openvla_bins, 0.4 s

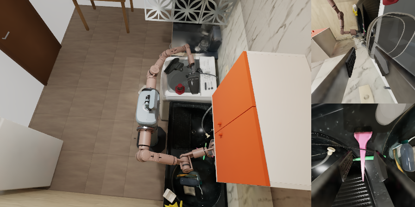R 537 475 1688, 16 45 88, -36 86 -37, 44. L 423 -342 1883, 20 96 -18, 11 16 98, 39. Camera 1826, 0 -39 -92

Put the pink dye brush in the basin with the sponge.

128 128 128 128 128 128 138 127 104 92 129 127 128 124
